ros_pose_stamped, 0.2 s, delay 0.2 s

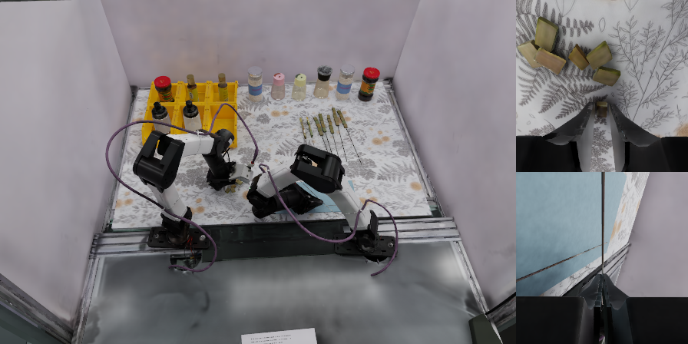R 139 -155 46, 53 -73 -43, 27 -34 90, 1. L 204 190 16, -3 -26 -96, -99 13 0, 15. Camera -593 17 1155, 61 3 -79, 4 -100 0
right_pose: {position: {x: 0.1388, y: -0.1546, z: 0.0462}, orientation: {x: 0.802, y: 0.268, z: 0.160, w: 0.509}}
right_gripper: {position: 0.0010}
left_pose: {position: {x: 0.2043, y: 0.1903, z: 0.0163}, orientation: {x: 0.654, y: -0.745, z: 0.088, w: 0.099}}
left_gripper: {position: 0.0154}

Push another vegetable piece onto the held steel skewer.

right_pose: {position: {x: 0.1389, y: -0.1548, z: 0.0462}, orientation: {x: 0.802, y: 0.267, z: 0.160, w: 0.509}}
right_gripper: {position: 0.0000}
left_pose: {position: {x: 0.2045, y: 0.1904, z: 0.0194}, orientation: {x: 0.654, y: -0.745, z: 0.084, w: 0.097}}
left_gripper: {position: 0.0066}
